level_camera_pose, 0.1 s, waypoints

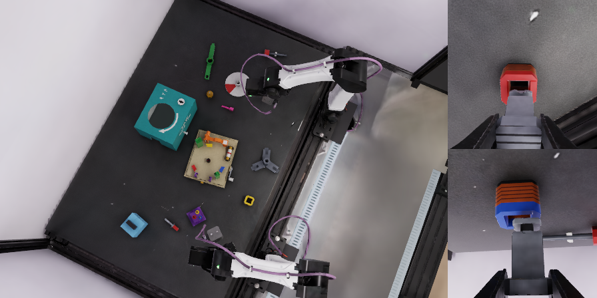R 226 1291 574, 27 75 60, -90 -3 44, 25. L 1 1290 -84, 0 100 0, 90 0 43, 25. Camera 1369, 0 98 22, 100 0 0
R557823394527575560410497544025 L500822229500600500590500543025

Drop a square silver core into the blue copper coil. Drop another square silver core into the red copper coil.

R558822395530572563410500543000 L500822229499600500590501543000
